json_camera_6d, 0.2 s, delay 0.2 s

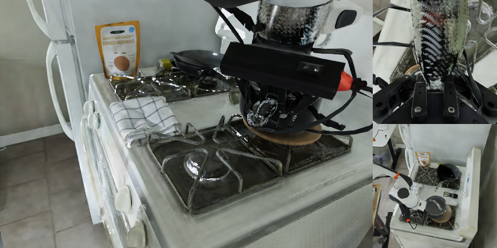R 153 -13 465, 9 68 73, -88 -29 38, 21. Camera 349, 4 -85 -52
{"arm": {"position": [0.153, -0.013, 0.465], "rotation": [-0.471, 0.671, -0.573, -0.878, -0.292, 0.380], "gripper": 0.021}}

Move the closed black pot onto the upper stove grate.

{"arm": {"position": [0.088, 0.000, 0.433], "rotation": [-0.452, 0.700, -0.553, -0.885, -0.274, 0.376], "gripper": 0.000}}
